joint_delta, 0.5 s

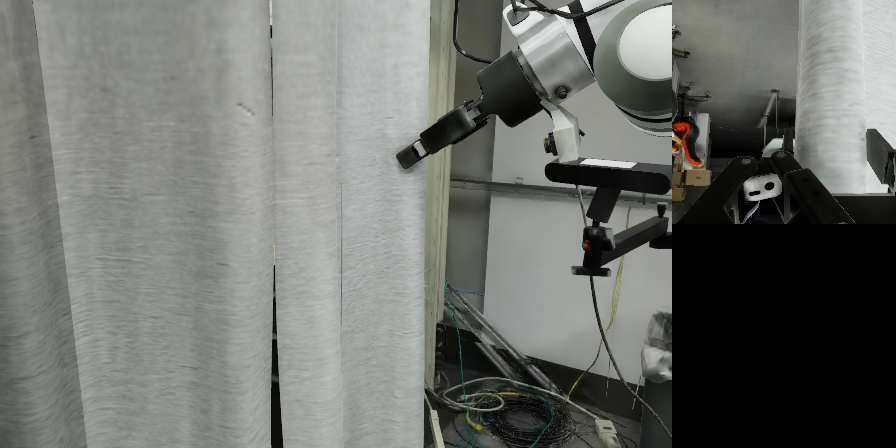R joints -4 -50 -35 -164 -10 171 -21, 408 -240 440, 80 -15 -58, 18 98 0, 54. Camera 363 521 544, 17 -95 -24, -98 -18 0

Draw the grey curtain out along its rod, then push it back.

R506496469511498488475460
